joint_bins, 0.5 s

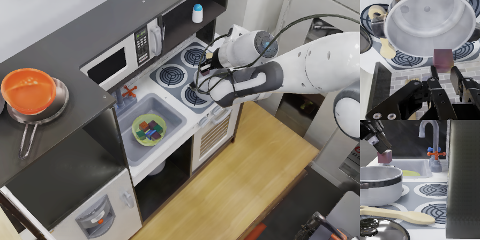R joints -23 38 9 -105 10 181 -17, 764 -214 118, 62 -9 -78, 20 98 4, 24. Camera 226 446 1031, 40 -40 -82, -71 -71 0

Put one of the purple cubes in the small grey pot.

125 152 132 137 125 143 125 0
